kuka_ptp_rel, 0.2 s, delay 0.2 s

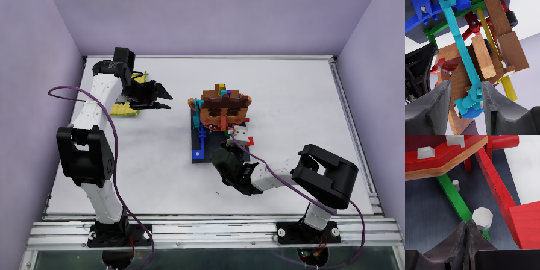R joints 60 99 37 29 63 31, 301 -69 66, 96 -12 -26, -13 -99 -1, 0. L joints -6 104 96 -64 29 -87, 387 155 194, 21 -51 -84, 94 -13 31, 29. Camera -164 54 954, 49 -2 -87, -2 -100 1

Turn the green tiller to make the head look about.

R: PTP_REL {A1 0.62, A2 -0.47, A3 -0.20, A4 -0.73, A5 0.38, A6 0.44}
L: PTP_REL {A1 -7.81, A2 -5.72, A3 -9.43, A4 4.50, A5 -9.97, A6 0.95}
L: GRIP(0.0)
